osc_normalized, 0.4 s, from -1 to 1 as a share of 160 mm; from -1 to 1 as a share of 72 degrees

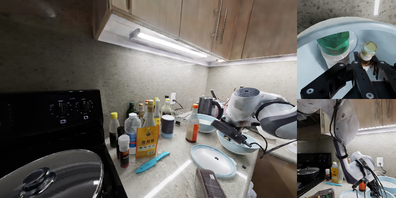R 531 -298 51, 16 -44 -88, 97 -9 22, 21. Camera 378 394 393, 81 -54 -21, -55 -84 3

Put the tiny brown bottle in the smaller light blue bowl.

[0.000, 0.000, 0.005, 0.000, 0.002, -0.002, 1.00]
